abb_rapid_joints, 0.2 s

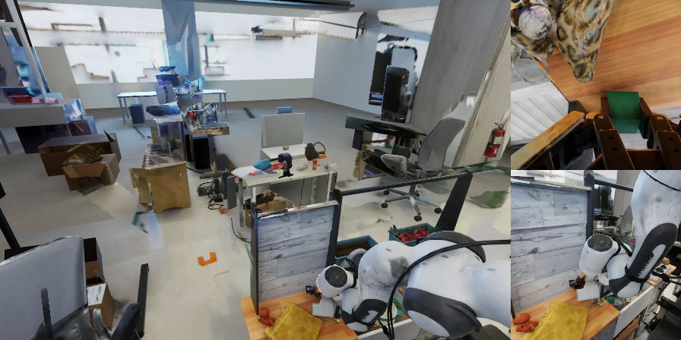R joints 40 76 -26 -89 -25 181 79, 686 194 22, 48 -16 -86, 31 95 0, 30. Camera 4 646 972, 89 -21 -41, -23 -97 0
MoveAbsJ [39.5,75.6,-26.5,-89.0,-24.6,181.4,79.5], vmax, fine, tool0;
g_MoveTo 29.6;

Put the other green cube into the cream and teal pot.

MoveAbsJ [43.9,65.2,-29.1,-104.5,-25.4,185.4,79.9], vmax, fine, tool0;
g_MoveTo 0.1;
